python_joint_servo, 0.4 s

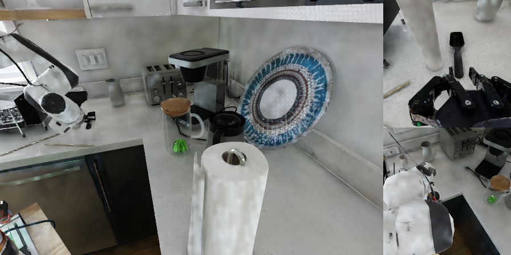R joints 35 6 7 -133 132 165 40, 456 400 48, 43 66 -61, 81 -58 -7, 40. Camera 145 -569 514, 65 56 -51, 64 -76 -2
arm.servo_j([0.613, 0.112, 0.121, -2.317, 2.312, 2.877, 0.698])
arm.gripper.move(0.040)

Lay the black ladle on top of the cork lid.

arm.servo_j([0.620, 0.181, 0.118, -2.251, 2.331, 2.880, 0.677])
arm.gripper.move(0.039)
